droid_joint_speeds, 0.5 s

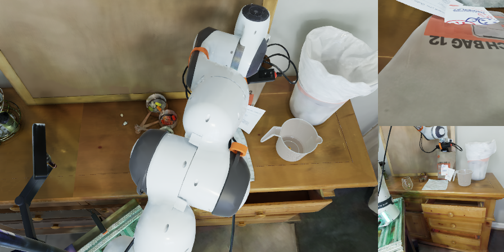R joints 21 20 9 -98 -3 124 -27, 587 333 953, 6 8 -100, -85 52 0, 44. Camera 55 -67 1871, 28 35 -89, 79 -62 0

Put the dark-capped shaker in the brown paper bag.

[0.00, 0.00, 0.00, 0.00, 0.00, 0.00, 0.00, 0.37]
